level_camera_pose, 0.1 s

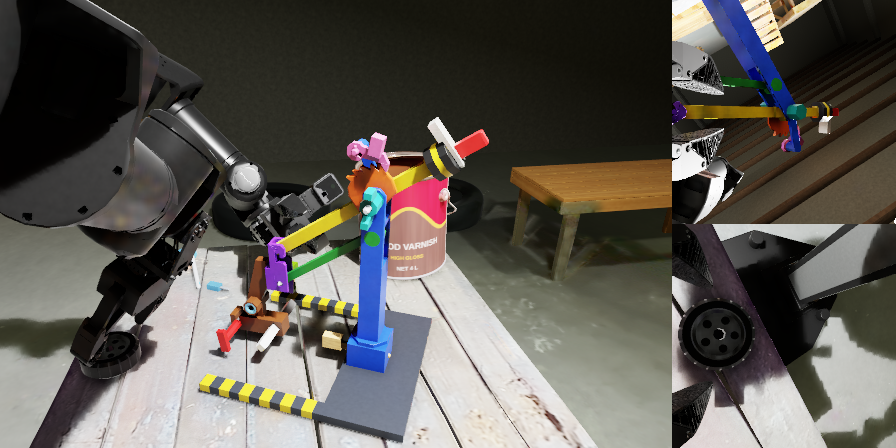R -304 435 553, -46 87 17, 34 0 94, 90. L -34 286 631, 32 -40 -86, -57 -81 16, 34. Camera 467, 0 41 91, 100 0 0
R424609388454587517534500594090 L492572408532460414443419516034

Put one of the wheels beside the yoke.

R424609388454587517533500594090
